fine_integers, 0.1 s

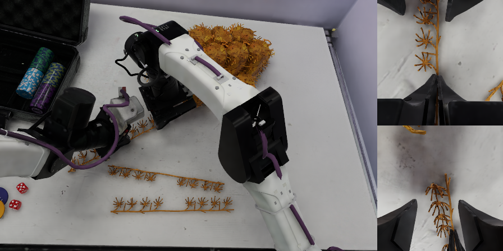R 398 -32 31, 5 -20 -98, -92 -39 4, 55. L 337 41 23, 42 -71 -56, -85 -52 1, 3. Camera 3 1 717, 47 -14 -87, -5 -99 13
39752,-3185,3063,25000,-16395,2235,5490,33691,4059,2337,21214,-11826,11089,347

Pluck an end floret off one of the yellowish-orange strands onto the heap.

40911,-4960,3631,24783,-16148,3207,5533,33695,4057,2340,21215,-11826,11089,0
